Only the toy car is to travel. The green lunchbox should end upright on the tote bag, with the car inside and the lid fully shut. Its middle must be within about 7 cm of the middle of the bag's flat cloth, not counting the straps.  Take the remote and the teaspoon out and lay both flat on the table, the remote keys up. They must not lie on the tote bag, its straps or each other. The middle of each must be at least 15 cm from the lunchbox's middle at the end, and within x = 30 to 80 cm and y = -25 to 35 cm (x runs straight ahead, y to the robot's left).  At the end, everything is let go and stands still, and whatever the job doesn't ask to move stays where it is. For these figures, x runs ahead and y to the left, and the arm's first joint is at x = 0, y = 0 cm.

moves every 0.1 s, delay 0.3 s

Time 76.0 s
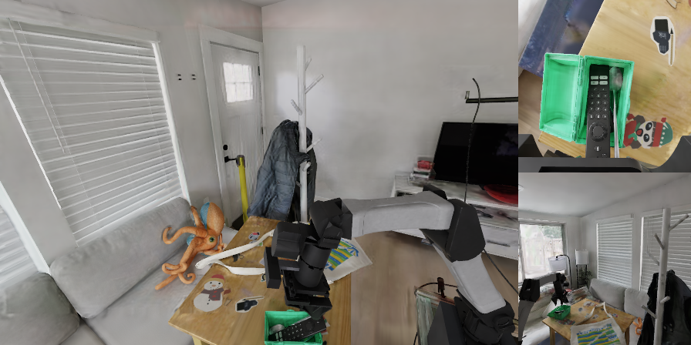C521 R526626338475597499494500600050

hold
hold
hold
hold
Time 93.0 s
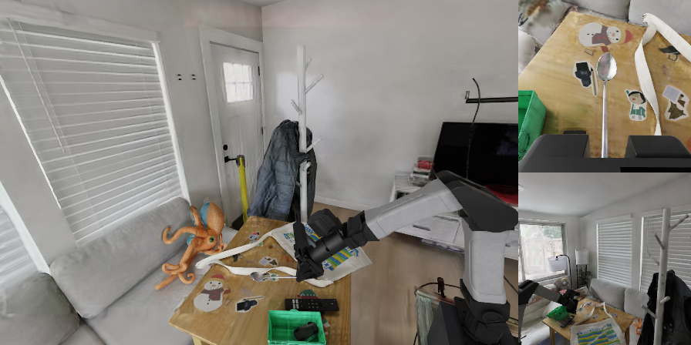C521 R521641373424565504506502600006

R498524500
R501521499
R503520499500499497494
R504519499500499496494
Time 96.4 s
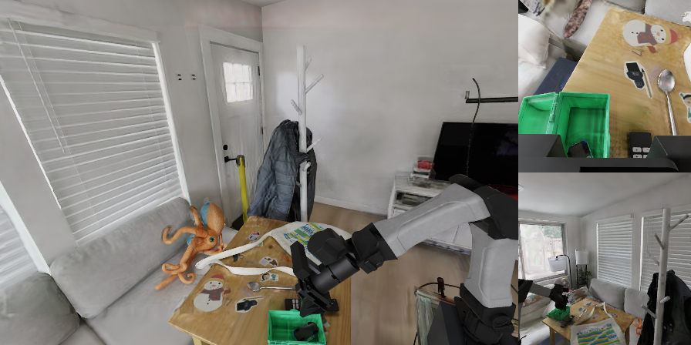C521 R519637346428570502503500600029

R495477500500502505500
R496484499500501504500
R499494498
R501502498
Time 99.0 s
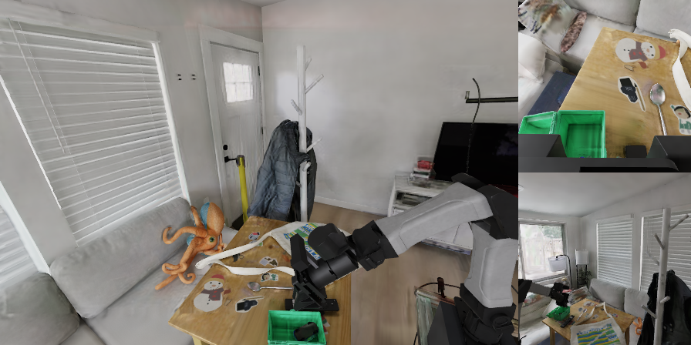C521 R515633347423564506508500600029

R501519500
R501512499
R501508500
R501506500
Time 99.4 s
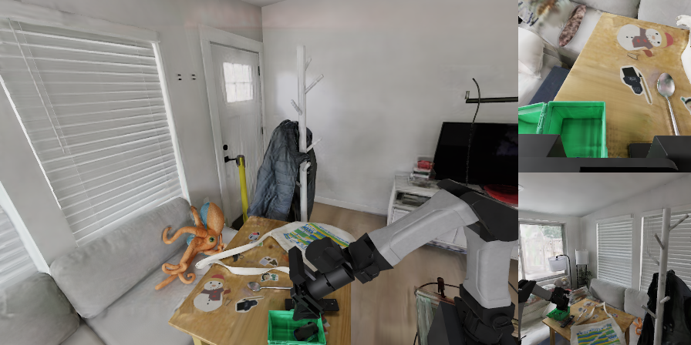C521 R515642347424565506508500600029

R501506500
R501506500
R501506500
R501506500
R500504500
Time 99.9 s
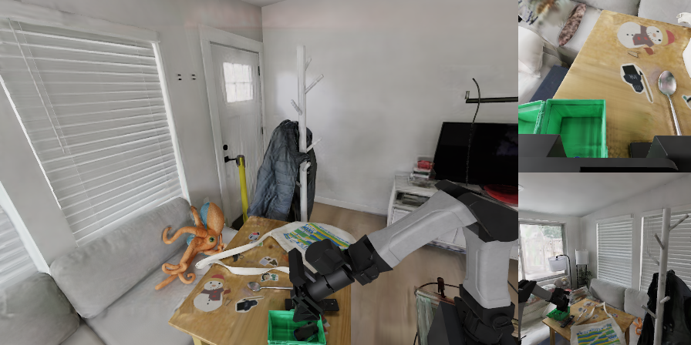C521 R515643347424565506508500600029

R500502500
hold
hold
hold
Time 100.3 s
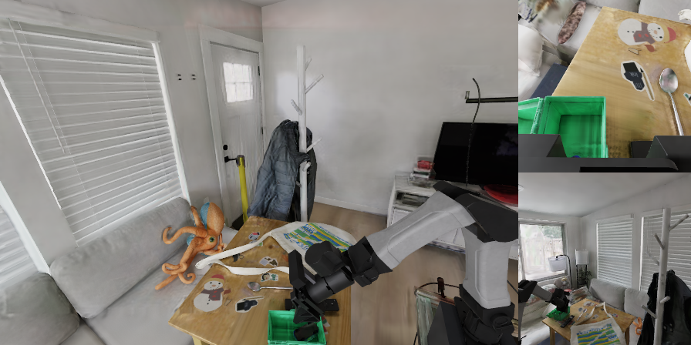C521 R516645347425566506507500600029

R500499499500500500471
R500499499500500500471
R500499499500500500487
hold
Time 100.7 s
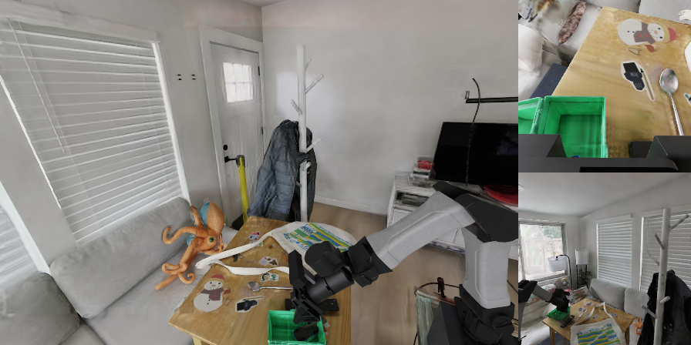C521 R515645347425566506507500600021

R499491500500500501500
R499483500500500502500
R499472500
R499461500
R496458501500500503498
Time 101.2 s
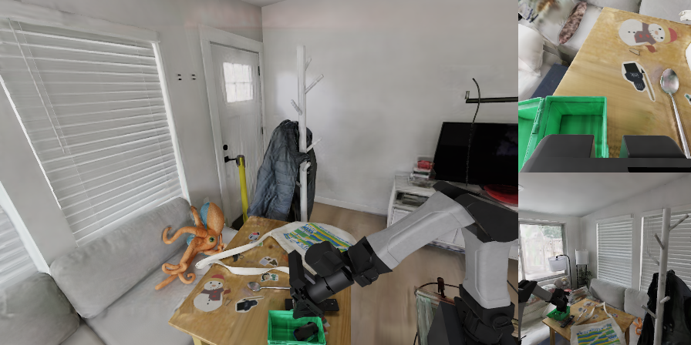C521 R515645347425566505507500600002

R491456501501500505499
R488458501501500507499
R486460501501501509499
R487463501501501510499
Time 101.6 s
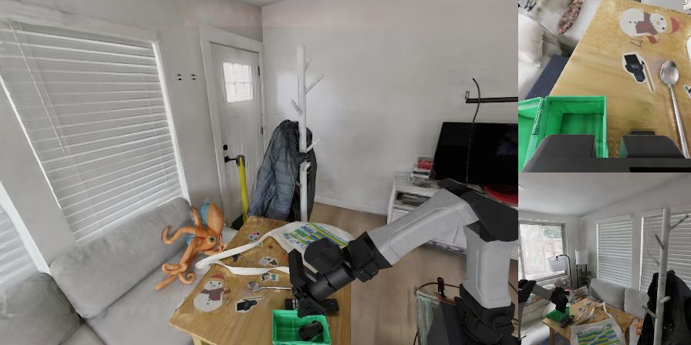C521 R519643346430571505507500600001

R488465501501501509499
R489465501500501509499
R488465501500500509499
R489468501500500508499
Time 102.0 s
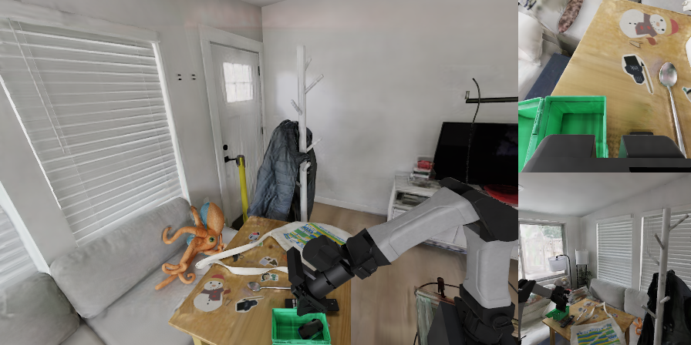C521 R518642346431572504506500600001

R493478500500501506499
R498492500
R501503500
R501506500
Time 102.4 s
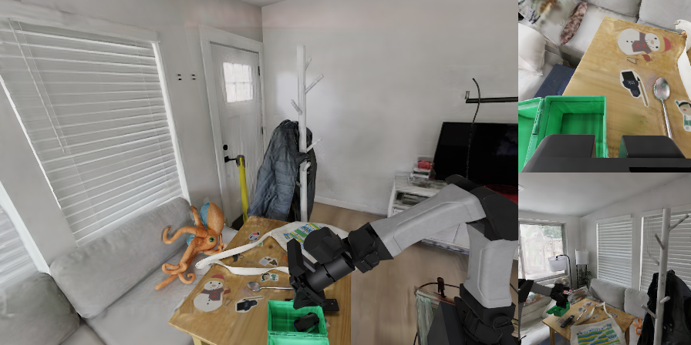C521 R515634347425566505506500600001

R501506499
R501506499
R501506500
R501505500
R501505499
R501505500
R501505500
R501505500
R501505500
R501505500
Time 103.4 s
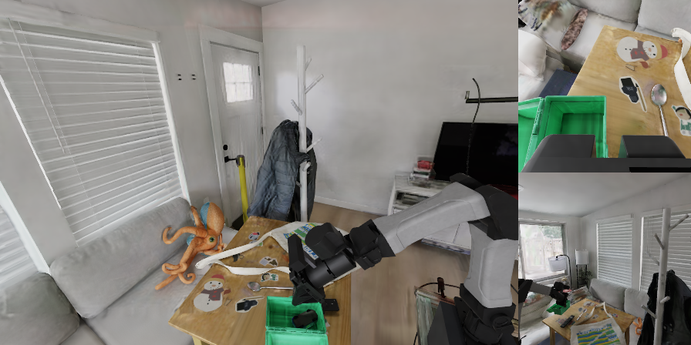C521 R515632347424565505507500600001

R501505500
R501505500
R501504500
R501503500
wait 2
R508501513500504500499
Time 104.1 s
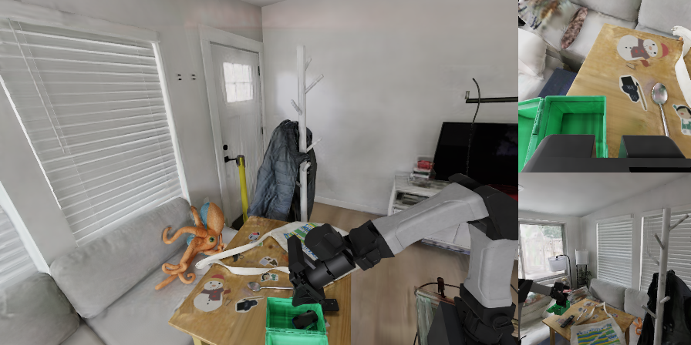C521 R515633347425566505507500600001

R514501526500508500499
R523499544500514500499
R527491562501519502499
R530482573502523504499
R531477575503524506499
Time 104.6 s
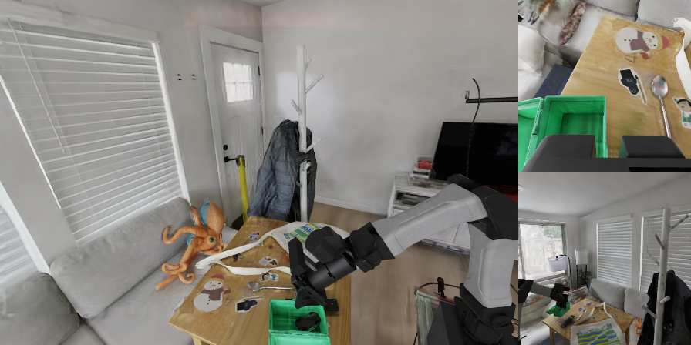C521 R518636349427568506509501600001

R532478575503525506499
R534481574503525505499
R535483574502525504499
R535484573502524504499
